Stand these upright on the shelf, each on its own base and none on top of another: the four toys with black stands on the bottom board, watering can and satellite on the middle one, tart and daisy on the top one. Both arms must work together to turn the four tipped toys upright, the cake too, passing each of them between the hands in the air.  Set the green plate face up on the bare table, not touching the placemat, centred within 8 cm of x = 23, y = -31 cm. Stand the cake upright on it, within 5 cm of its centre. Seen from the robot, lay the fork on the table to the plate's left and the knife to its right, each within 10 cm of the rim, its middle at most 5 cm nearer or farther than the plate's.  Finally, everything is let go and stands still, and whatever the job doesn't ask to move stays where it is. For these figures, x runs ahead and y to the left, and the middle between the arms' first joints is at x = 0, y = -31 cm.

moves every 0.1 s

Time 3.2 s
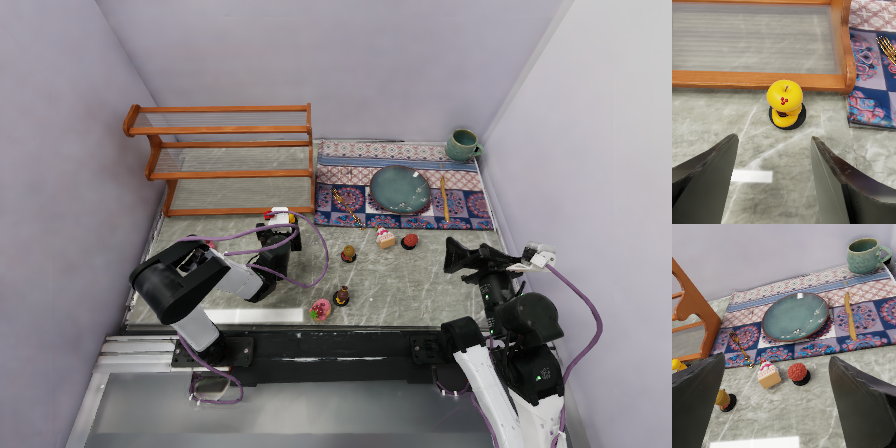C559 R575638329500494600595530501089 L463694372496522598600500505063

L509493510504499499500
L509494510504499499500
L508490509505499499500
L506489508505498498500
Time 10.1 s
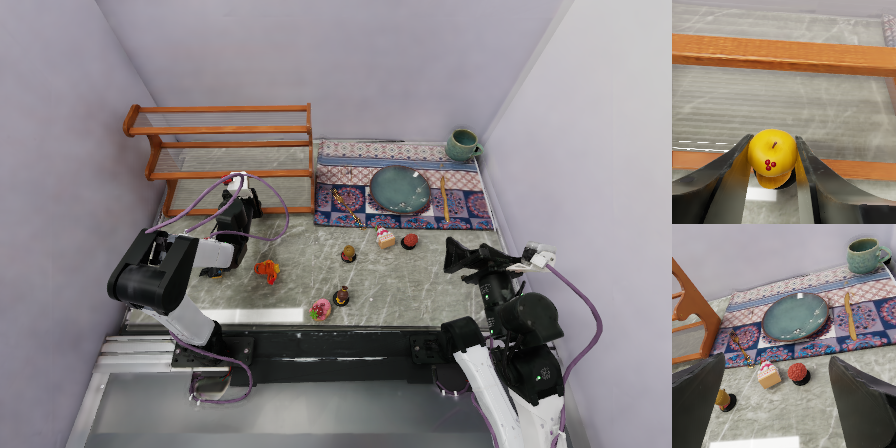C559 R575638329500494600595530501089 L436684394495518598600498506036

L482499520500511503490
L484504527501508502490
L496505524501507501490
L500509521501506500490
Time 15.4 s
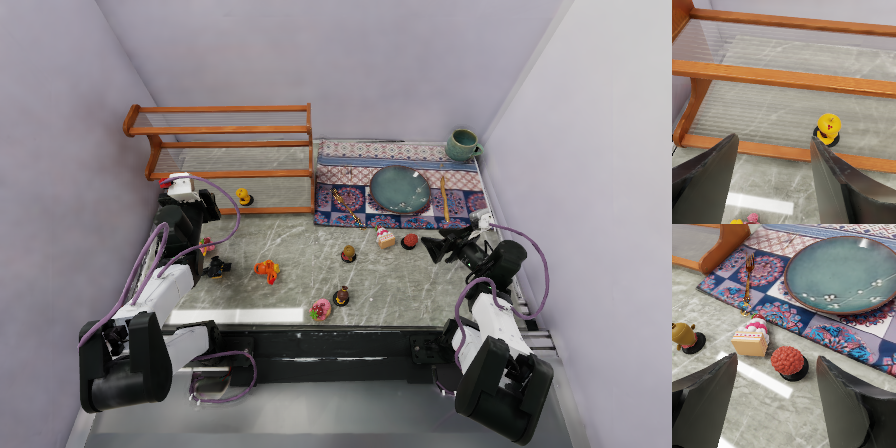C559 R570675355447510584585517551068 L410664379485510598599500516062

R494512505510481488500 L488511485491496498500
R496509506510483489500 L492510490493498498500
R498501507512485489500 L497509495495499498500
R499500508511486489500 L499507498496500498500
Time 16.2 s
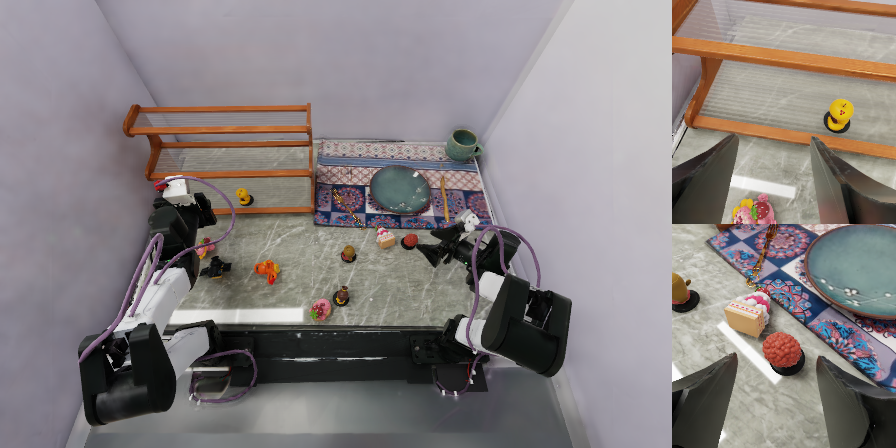C559 R568687358429514569570503571068 L407666375481517597598500519062

R497500502504492497500
R497503502503492497500
R497504502502492498500
R497501501502493498500
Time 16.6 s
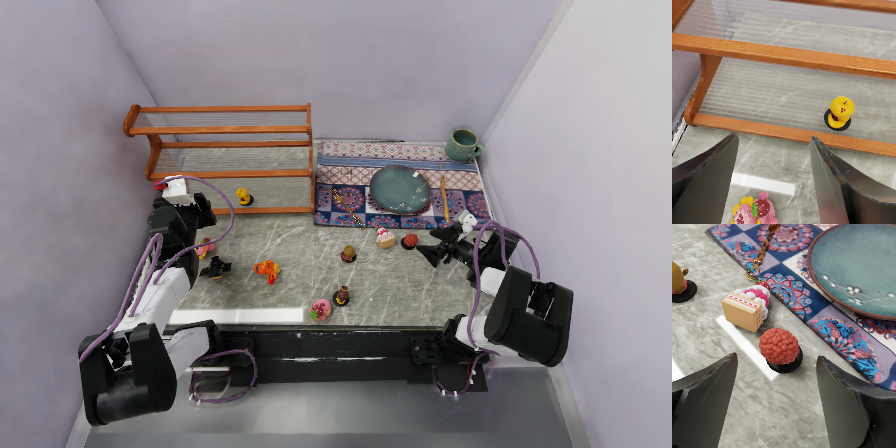C559 R568689358427516567568501574068 L407667375482518597598500519062

R497497501502494499500
R496495500502495500500
R496495500502495500500
R496494500502496501500
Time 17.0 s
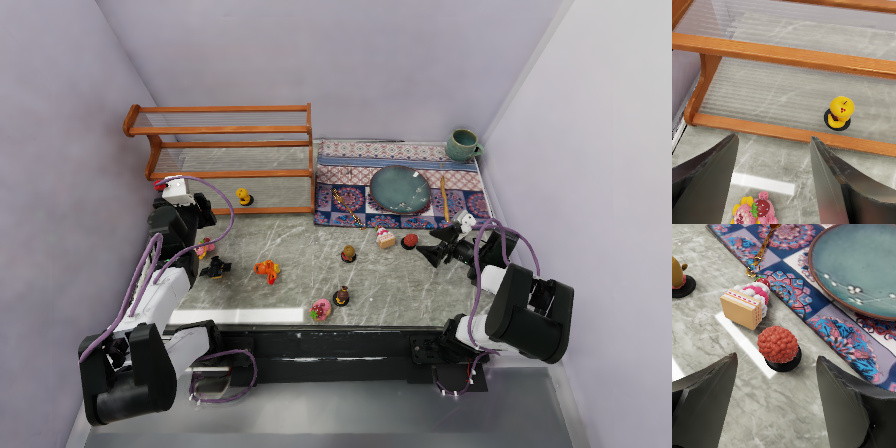C559 R568689359426517566566499575068 L407667375481518597598500519062

R496494500501496501500
R497495500501497501500
R497496500
R498498499
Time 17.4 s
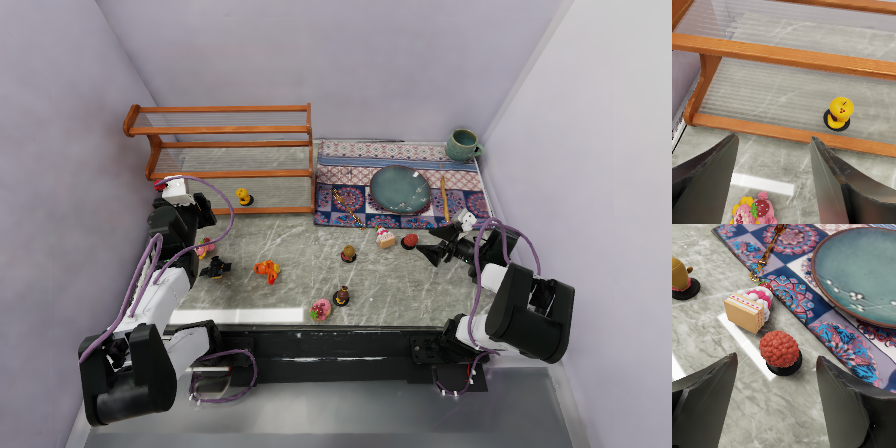C559 R568688359424515564564499577068 L407667375481518597598500519062

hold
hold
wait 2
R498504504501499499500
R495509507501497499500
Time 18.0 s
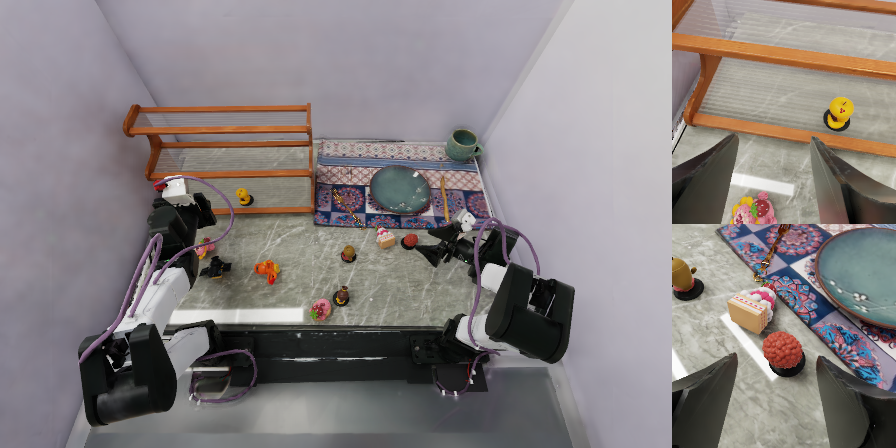C559 R567689358423515562563500578068 L407667375481518597598500519062

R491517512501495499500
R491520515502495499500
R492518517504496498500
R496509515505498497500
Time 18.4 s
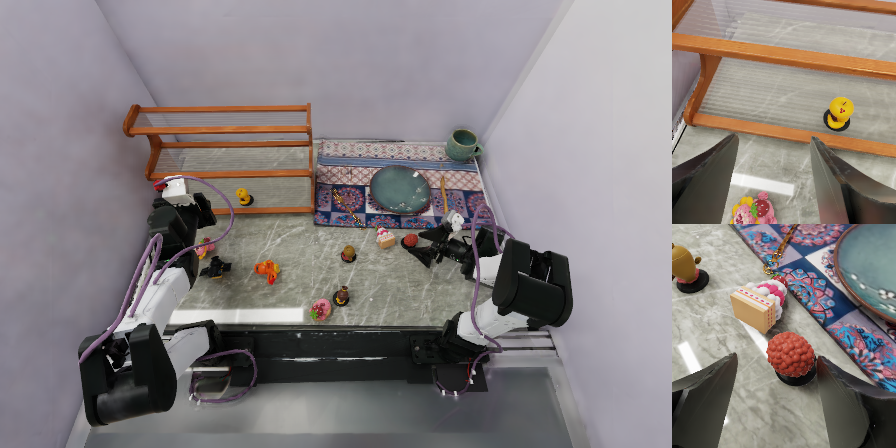C559 R562696360419516556557504582068 L407667375481518597598500519062

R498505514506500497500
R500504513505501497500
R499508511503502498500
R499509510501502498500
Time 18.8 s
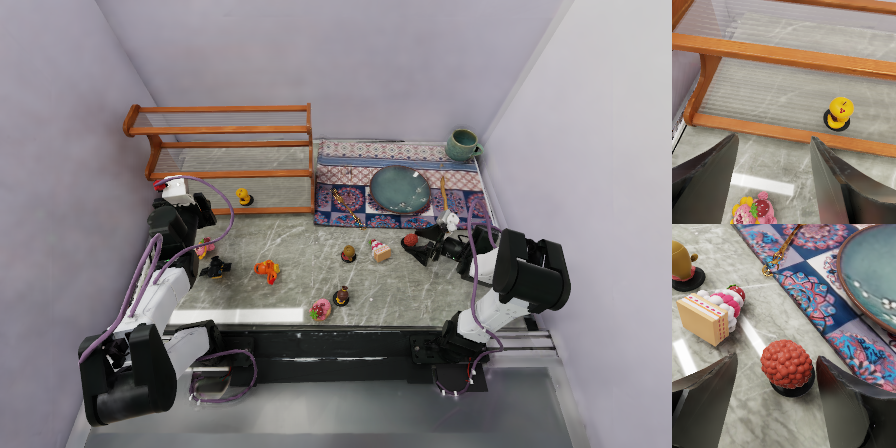C559 R561697362417515554555500584068 L407667375481518597598500519062

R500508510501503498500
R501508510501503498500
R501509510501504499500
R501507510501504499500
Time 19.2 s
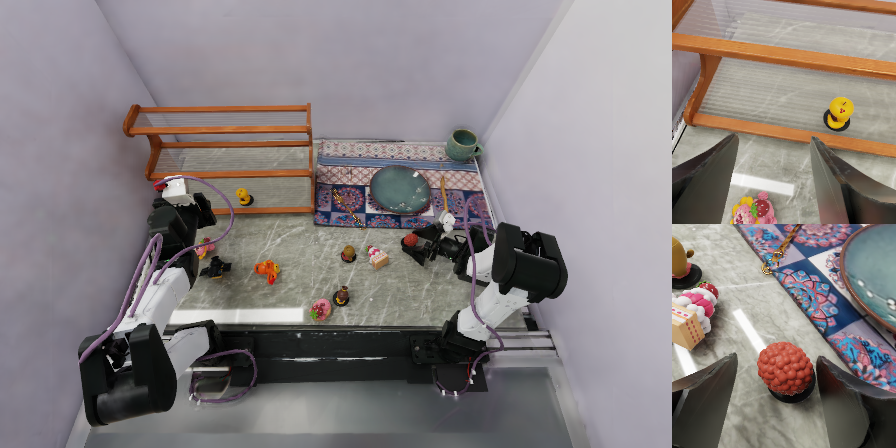C559 R559700363417515553554500584068 L407667375481518597598500519062

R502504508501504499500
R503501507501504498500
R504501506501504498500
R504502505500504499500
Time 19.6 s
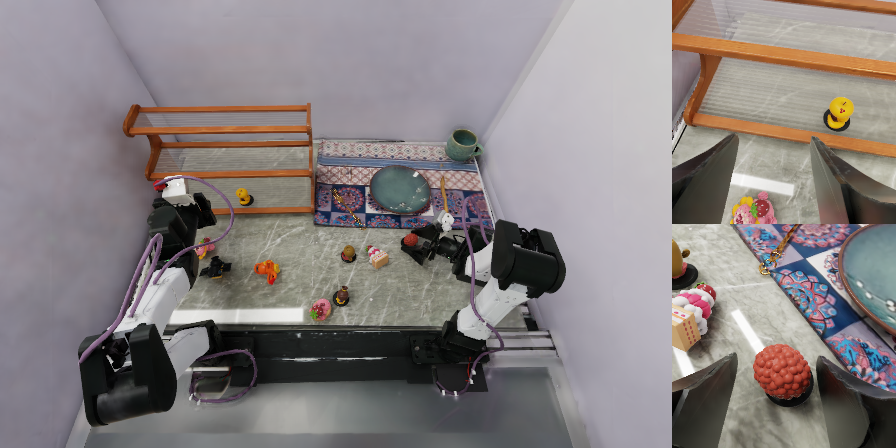C559 R559700364417514554554499584068 L407667375481518597598500519062

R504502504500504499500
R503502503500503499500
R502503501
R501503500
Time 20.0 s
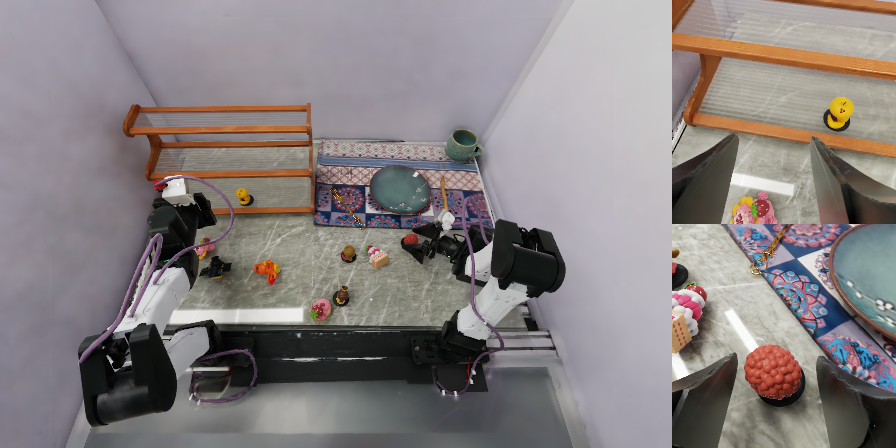C559 R560700366419515556557497582068 L407667375481518597598500519062

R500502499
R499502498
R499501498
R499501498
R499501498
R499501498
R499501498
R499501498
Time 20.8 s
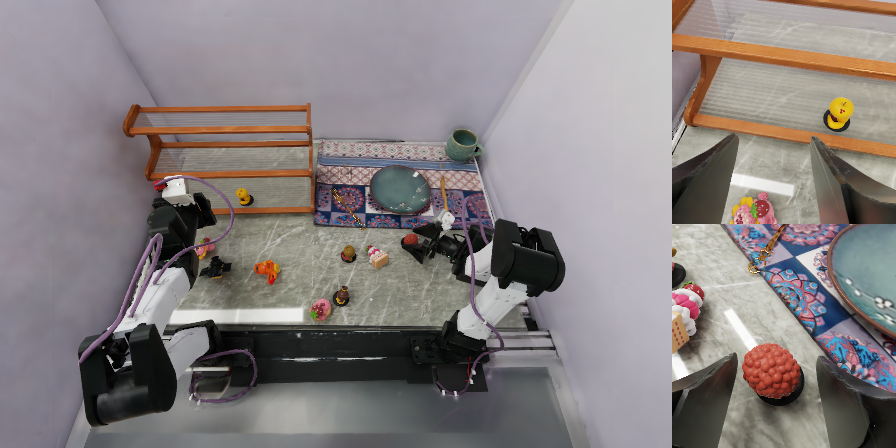C559 R560701366419515557557497582068 L407667375481518597598500519062

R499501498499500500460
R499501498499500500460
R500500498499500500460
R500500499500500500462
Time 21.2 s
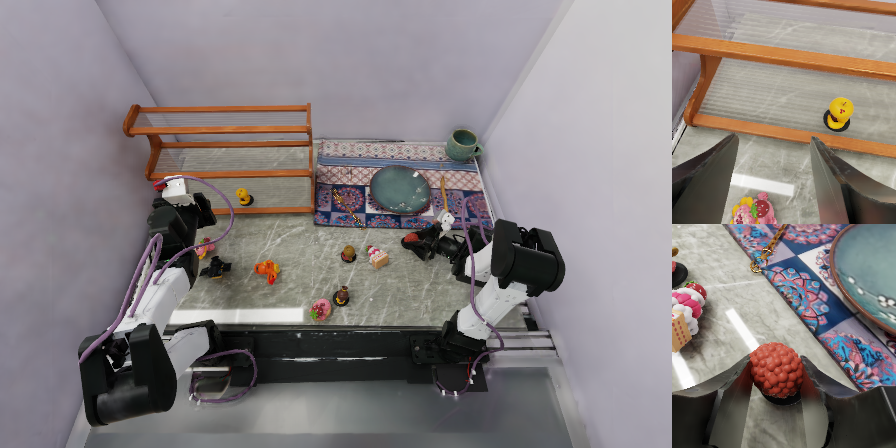C559 R560701365419515557557498582039 L407667375481518597598500519062

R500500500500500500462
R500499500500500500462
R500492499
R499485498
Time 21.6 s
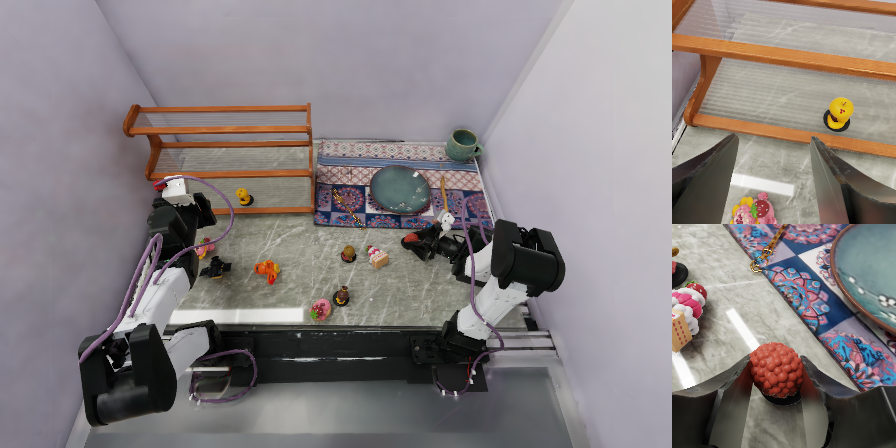C559 R560701365419516556557499582039 L407667375481518597598500519062

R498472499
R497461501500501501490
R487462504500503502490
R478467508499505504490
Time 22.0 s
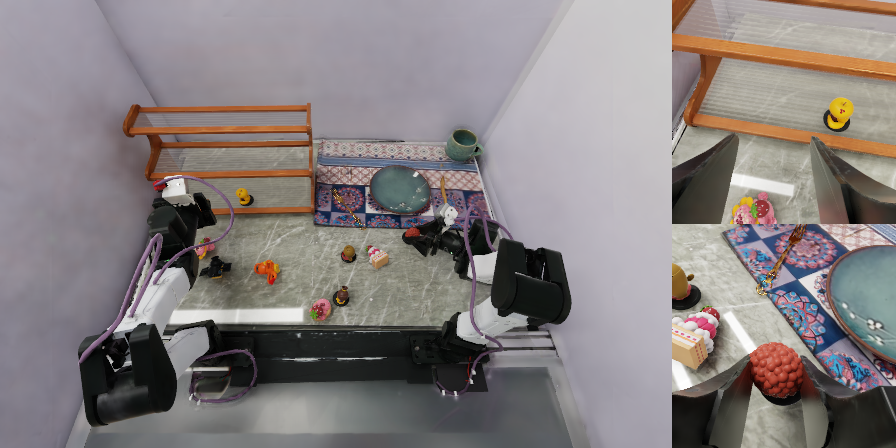C559 R559691365419514557557496582039 L407667375481518597598500519062

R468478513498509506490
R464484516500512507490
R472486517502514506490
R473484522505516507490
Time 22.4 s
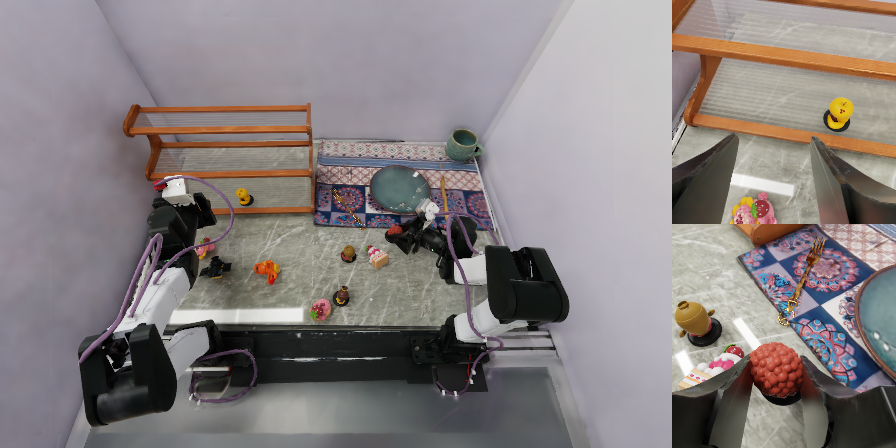C559 R544689365420514559559503580039 L407667375481518597598500519062

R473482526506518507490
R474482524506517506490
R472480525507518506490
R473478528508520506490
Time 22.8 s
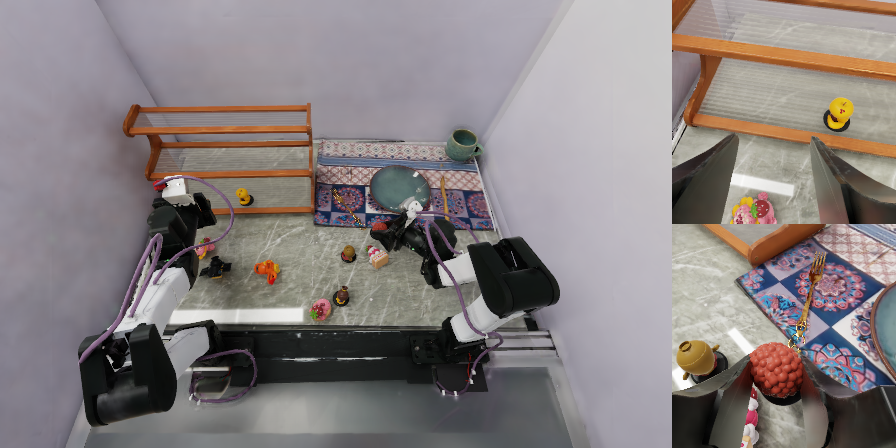C559 R534688368425512565566504575039 L407667375481518597598500519062

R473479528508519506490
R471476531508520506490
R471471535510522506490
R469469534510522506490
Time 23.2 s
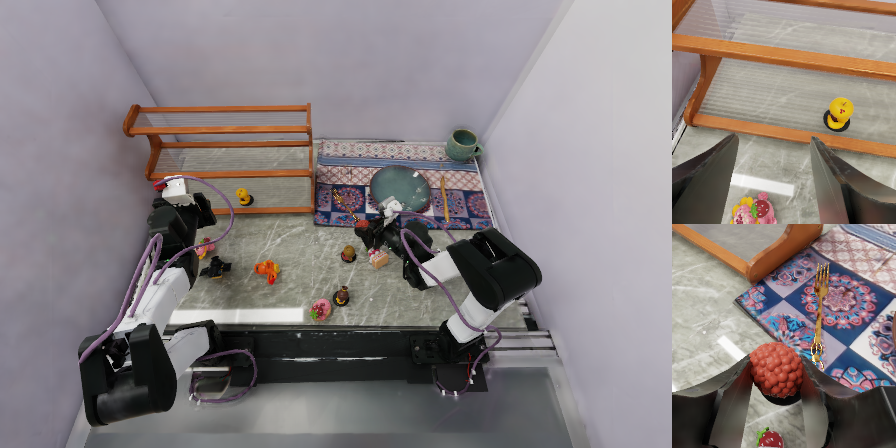C559 R522689371432513573573504568039 L407667375481518597598500519062

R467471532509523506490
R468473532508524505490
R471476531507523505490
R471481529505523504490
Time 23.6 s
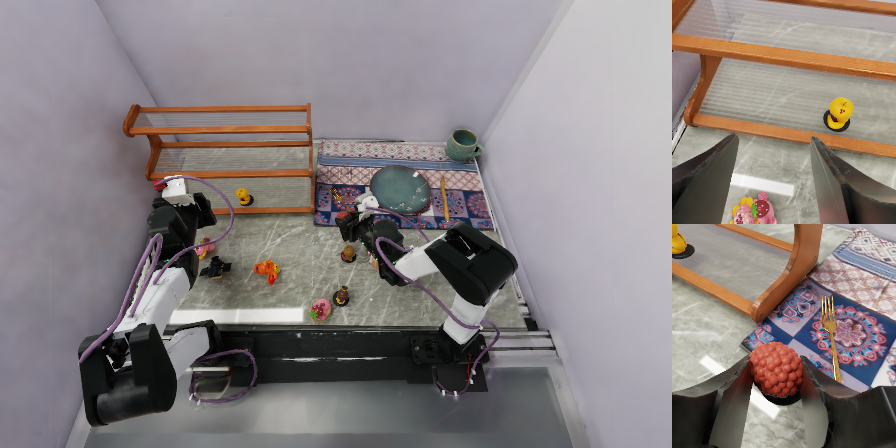C559 R507685376444508583583500556039 L407667375481518597598500519062

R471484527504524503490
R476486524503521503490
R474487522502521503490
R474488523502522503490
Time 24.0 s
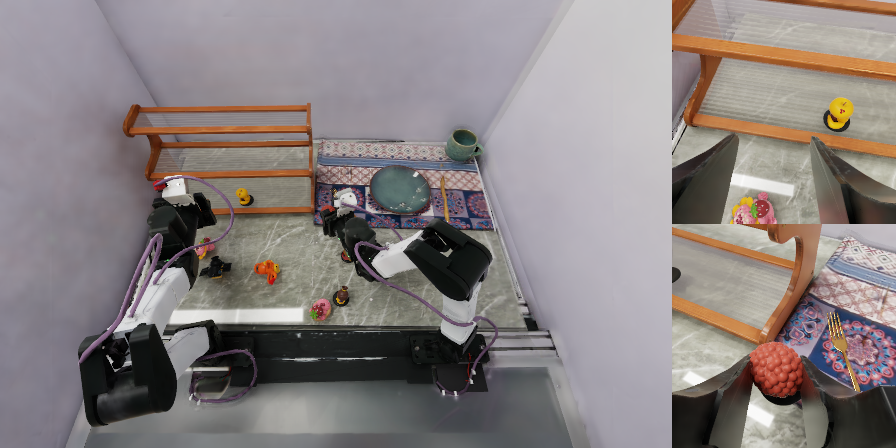C559 R496684381457507590590498543039 L407667375481518597598500519062

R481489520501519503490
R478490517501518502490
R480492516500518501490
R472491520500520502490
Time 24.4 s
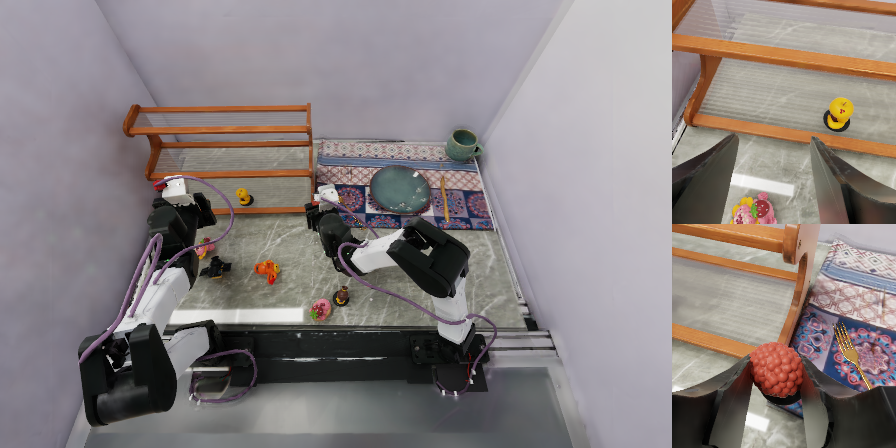C559 R486683385470507595595497530039 L407667375481518597598500519062

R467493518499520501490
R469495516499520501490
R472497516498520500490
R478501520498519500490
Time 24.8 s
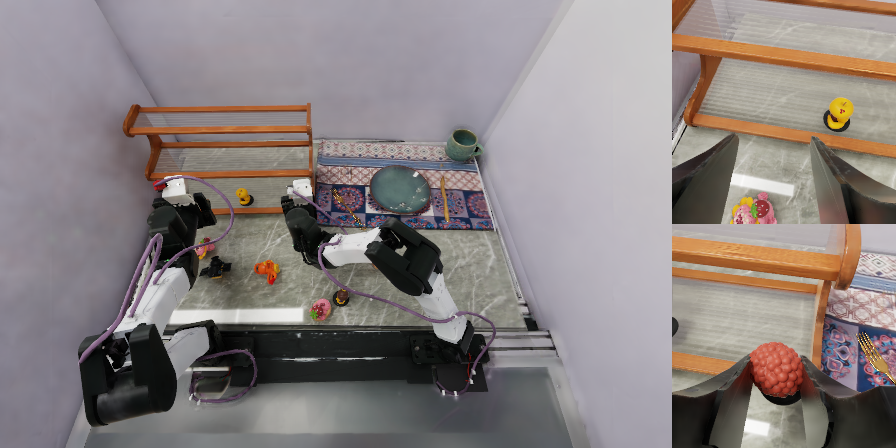C559 R473682390483508598598497517039 L407667375481518597598500519062

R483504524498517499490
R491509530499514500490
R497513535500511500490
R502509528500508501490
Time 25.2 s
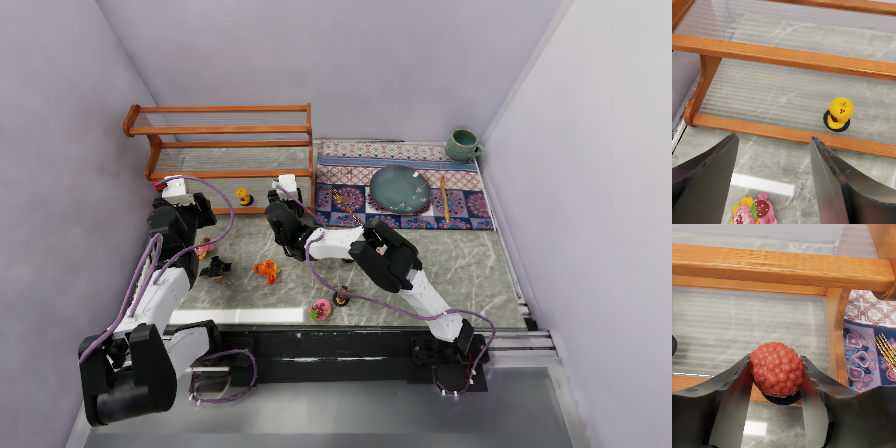C559 R467685395491510599599495509039 L407667375481518597598500519062

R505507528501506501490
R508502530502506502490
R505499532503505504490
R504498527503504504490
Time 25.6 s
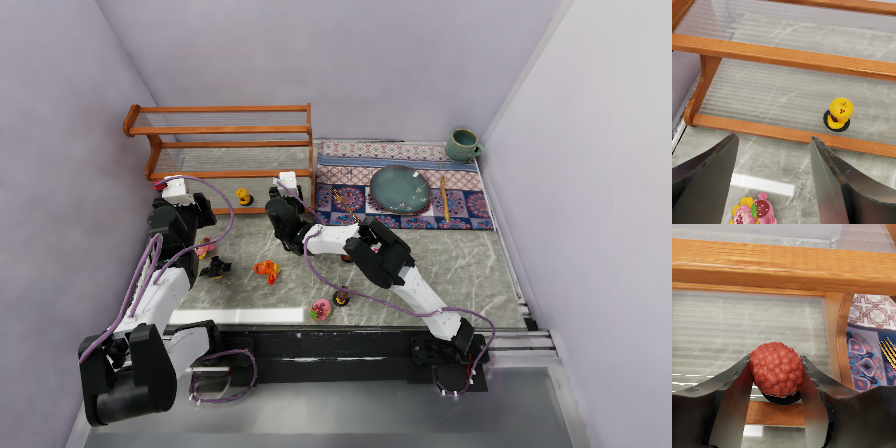C559 R467690401495511599600494506039 L407667375481518597598500519062

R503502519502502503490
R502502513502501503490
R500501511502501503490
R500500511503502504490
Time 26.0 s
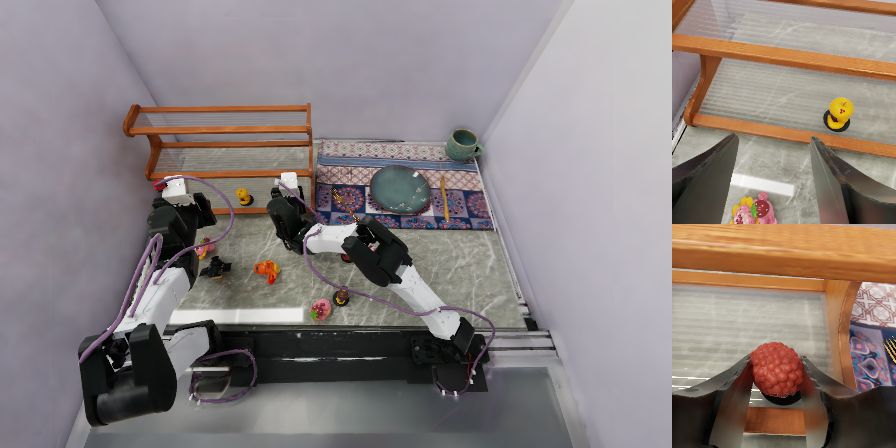C559 R468695404496512599600492505039 L407667375481518597598500519062

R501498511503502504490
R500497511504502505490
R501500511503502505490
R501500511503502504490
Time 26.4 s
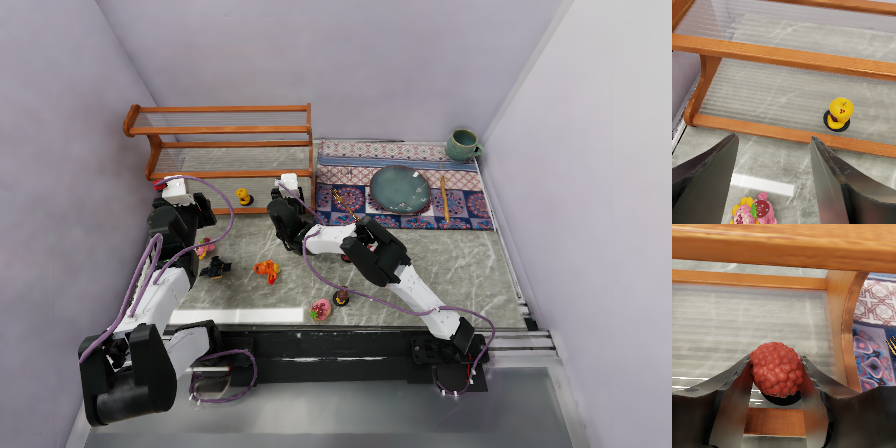C559 R468695404496511599600493505039 L407667375481518597598500519062

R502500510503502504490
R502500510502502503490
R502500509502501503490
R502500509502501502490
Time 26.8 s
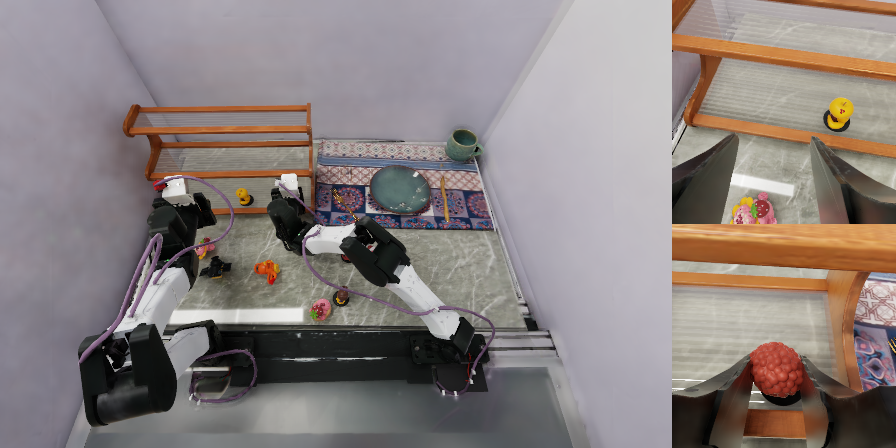C559 R467695404496510599600494505039 L407667375481518597598500519062

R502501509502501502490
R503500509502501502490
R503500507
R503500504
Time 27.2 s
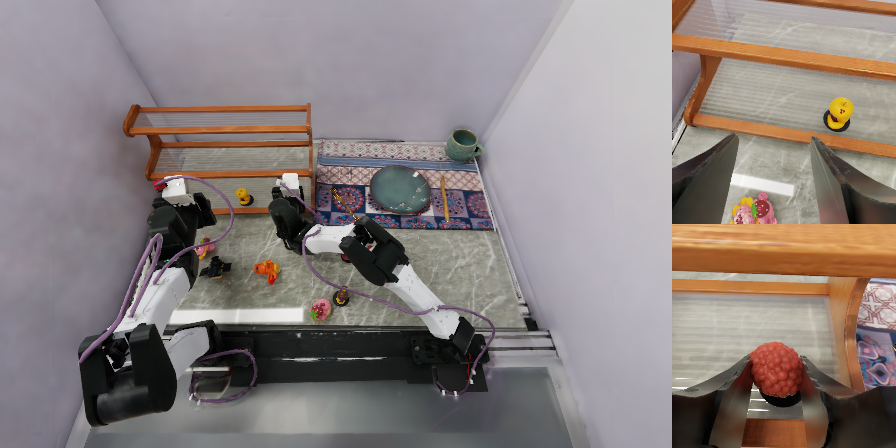C559 R467695406496508600600496504039 L407667375481518597598500519062

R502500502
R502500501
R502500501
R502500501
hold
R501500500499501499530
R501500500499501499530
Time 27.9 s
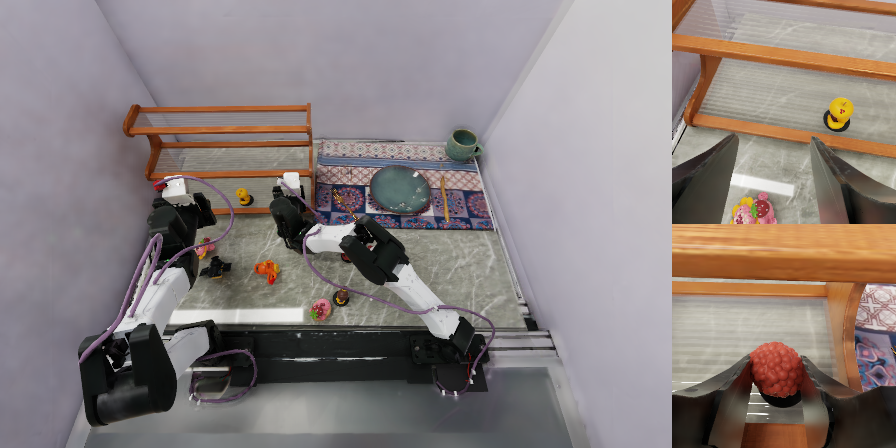C559 R468695406496508600600497504040 L407667375481518597598500519062

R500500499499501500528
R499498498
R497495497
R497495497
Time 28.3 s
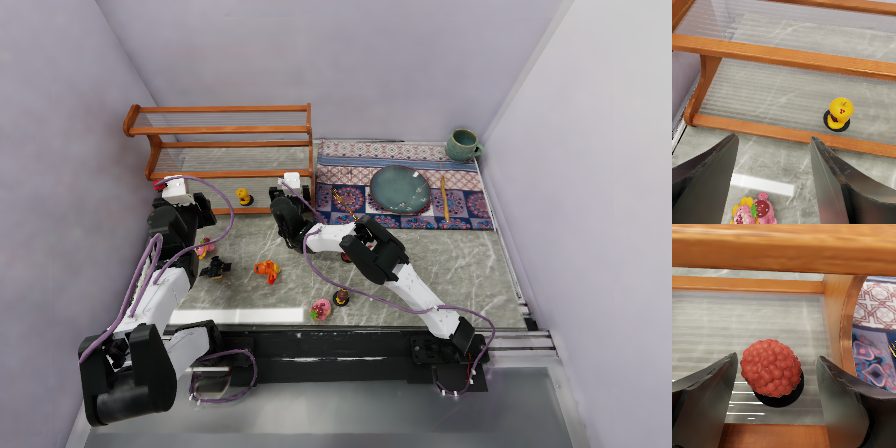C559 R469697407497510599600495504068 L407667375481518597598500519062

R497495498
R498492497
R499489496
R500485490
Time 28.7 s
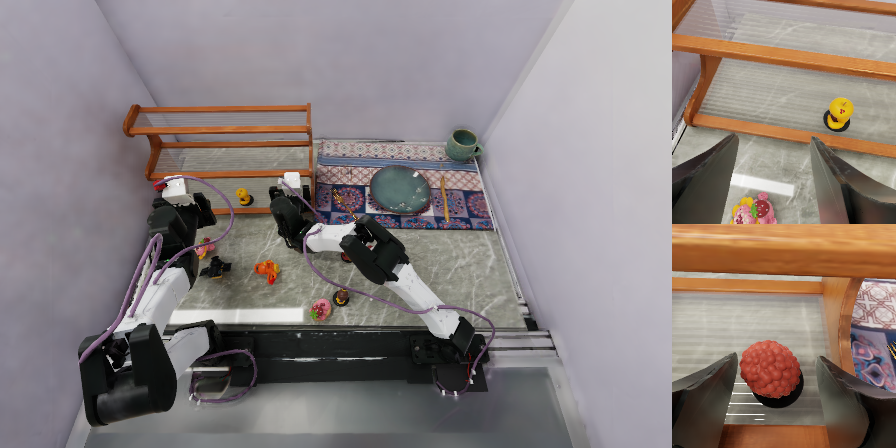C559 R469697407498510599600495503068 L407667375481518597598500519062

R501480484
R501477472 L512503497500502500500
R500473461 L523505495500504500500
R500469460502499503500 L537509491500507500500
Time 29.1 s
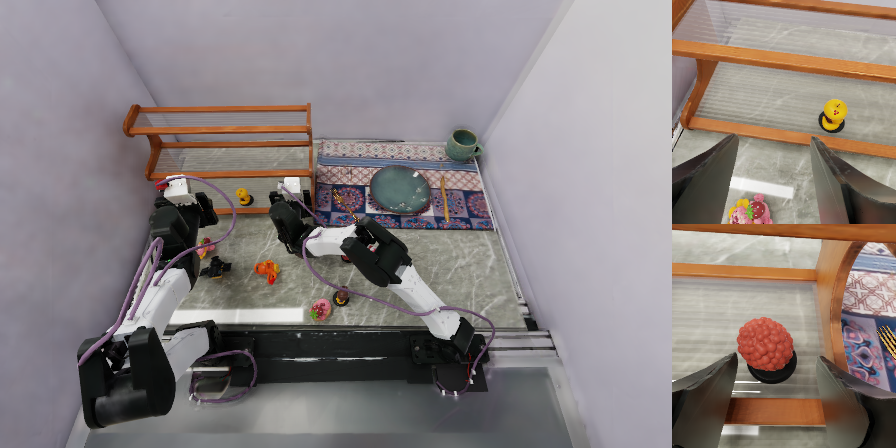C559 R470696400498511599600492503068 L410665375484516597599500516062

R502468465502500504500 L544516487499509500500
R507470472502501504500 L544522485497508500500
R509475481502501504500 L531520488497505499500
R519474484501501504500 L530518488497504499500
